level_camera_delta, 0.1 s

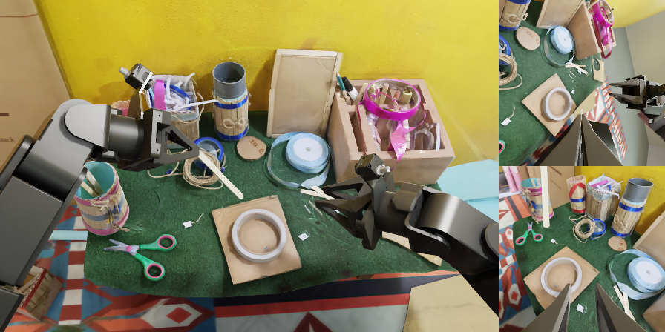R 153 580 317, -76 47 45, 51 -1 86, 25. L -54 523 359, 80 55 22, 59 -76 -27, 0. Camera 738, 5 84 54, 100 -6 0

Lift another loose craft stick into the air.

R531523509496503495499 L473485498509499514499
